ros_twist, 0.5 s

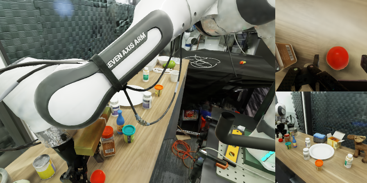R 472 437 44, -31 -14 -94, -39 92 -1, 71. Camera 246 588 470, 43 -74 -52, -86 -50 0

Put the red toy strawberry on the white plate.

twist: {linear: {x: 0.000, y: -0.001, z: -0.030}, angular: {x: 0.00, y: 0.00, z: 0.00}}
gripper: {position: 0.071}
